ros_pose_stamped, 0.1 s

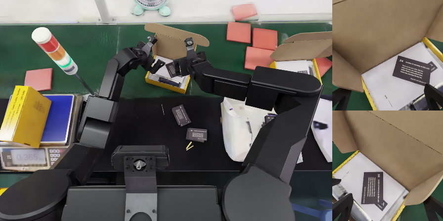R 551 -129 163, 72 25 -65, 33 -95 0, 88. L 590 -4 132, 48 -61 -64, -79 -62 0, 92. Camera 56 -46 892, 34 0 -94, -1 -100 -1
right_pose: {position: {x: 0.5511, y: -0.1287, z: 0.1635}, orientation: {x: -0.895, y: -0.150, z: -0.414, w: 0.070}}
right_gripper: {position: 0.0883}
left_pose: {position: {x: 0.5904, y: -0.0038, z: 0.1322}, orientation: {x: 0.814, y: -0.395, z: 0.383, w: 0.186}}
left_gripper: {position: 0.0923}

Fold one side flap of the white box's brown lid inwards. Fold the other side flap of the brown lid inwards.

right_gripper: {position: 0.0888}
left_pose: {position: {x: 0.5905, y: -0.0047, z: 0.1321}, orientation: {x: 0.815, y: -0.394, z: 0.383, w: 0.186}}
left_gripper: {position: 0.0921}
